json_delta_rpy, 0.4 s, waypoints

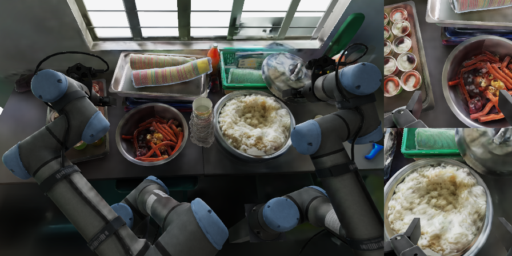R 374 -372 450, 53 0 -85, -3 -100 -2, 88. L 377 360 429, 49 0 -87, -3 -100 -1, 88. Camera -130 47 1081, 51 -3 -86, -4 -100 1

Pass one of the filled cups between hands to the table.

{"left": {"position": {"x": 0.2, "y": 34.7, "z": -29.0}}}
